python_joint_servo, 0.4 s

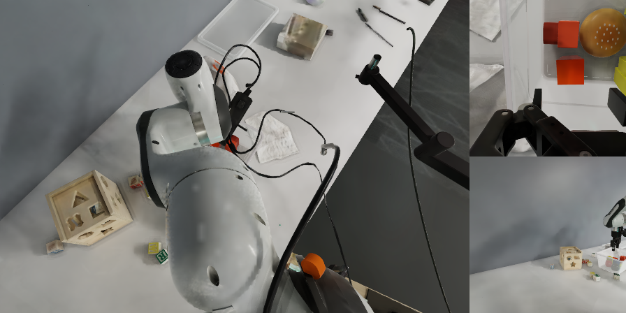R joints -21 24 -27 -105 6 133 -44, 453 -487 118, 0 -14 -99, 8 99 -14, 71. Camera 228 -170 845, 16 -34 -93, -91 -42 0
arm.servo_j([-0.368, 0.419, -0.468, -1.831, 0.109, 2.322, -0.770])
arm.gripper.move(0.071)

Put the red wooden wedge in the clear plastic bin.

arm.servo_j([-0.328, 0.299, -0.496, -1.804, 0.024, 2.175, -0.706])
arm.gripper.move(0.087)
